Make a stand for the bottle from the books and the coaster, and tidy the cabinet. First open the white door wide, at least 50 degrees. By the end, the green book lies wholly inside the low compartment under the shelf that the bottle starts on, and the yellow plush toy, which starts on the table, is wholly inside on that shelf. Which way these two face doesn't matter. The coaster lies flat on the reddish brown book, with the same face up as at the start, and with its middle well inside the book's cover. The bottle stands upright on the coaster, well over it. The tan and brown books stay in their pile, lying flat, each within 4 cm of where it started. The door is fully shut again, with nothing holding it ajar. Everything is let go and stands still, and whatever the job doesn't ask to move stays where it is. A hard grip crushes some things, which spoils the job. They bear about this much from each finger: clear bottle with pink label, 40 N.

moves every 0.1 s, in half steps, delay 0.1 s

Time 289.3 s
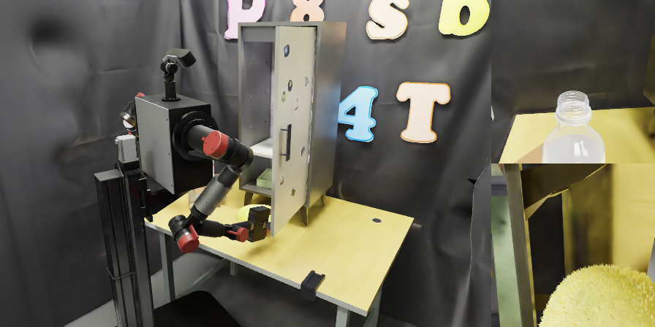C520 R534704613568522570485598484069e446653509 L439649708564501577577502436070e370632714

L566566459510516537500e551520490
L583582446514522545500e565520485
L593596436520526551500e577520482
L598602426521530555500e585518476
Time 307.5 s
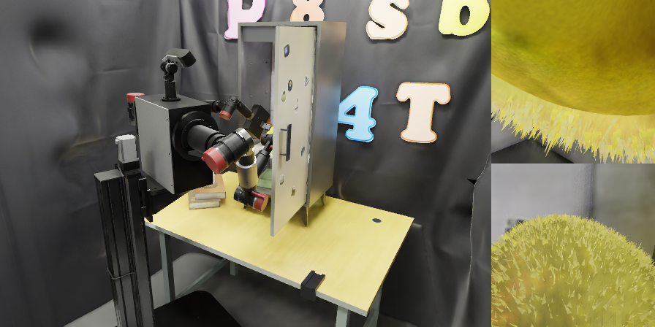C520 R565626669558522579488597482070e499644552 L532626690560566546459574447070e437596702

R507506520 L515502515
R509510522 L517508517
R509510524 L517510517
R509512524 L517508517
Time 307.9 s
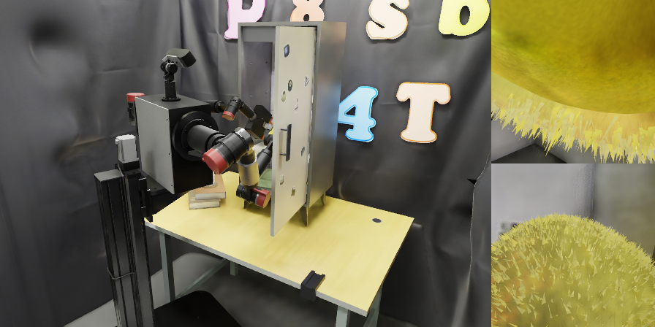C520 R568628674558522579487598482070e501641555 L535628695560566546459574446070e437596702

R509512522 L517508519
R505508518 L515508513
R500502510 L510502502
R496500504 L504498498
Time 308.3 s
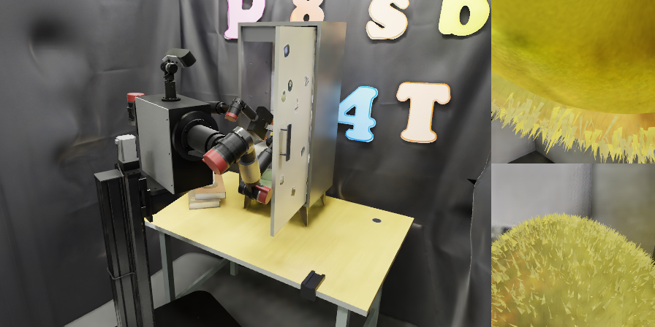C520 R570630676558522579487597482070e502639556 L537630698560566546459574446070e436597703

R506500496500502500500 L498496504498494498500
R517500489500504500500 L491496512498490498500
R519500485500506500500 L487496513498490498500
R519500485500508500500 L485498513500492498500
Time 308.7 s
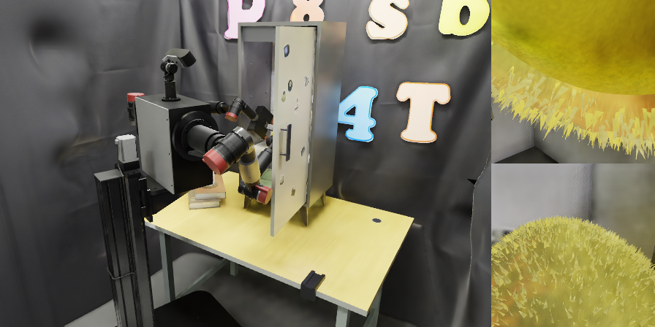C520 R571630676558522578487597482070e502639556 L537629699559566547463574444070e436596703

R503500482 L486500497
R489500477 L485500483
R485502477 L485500477
R485502477 L485500477
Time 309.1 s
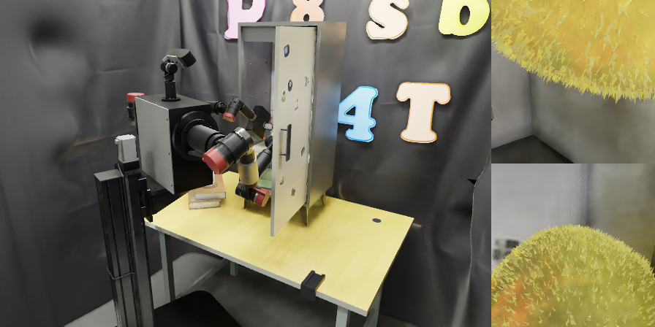C520 R571629672561522576486597483070e499641555 L534628697559565548465574443070e436597703

R485502475 L485500477
R485502477 L487500477
R485502479 L487500477
R485502477 L485500477
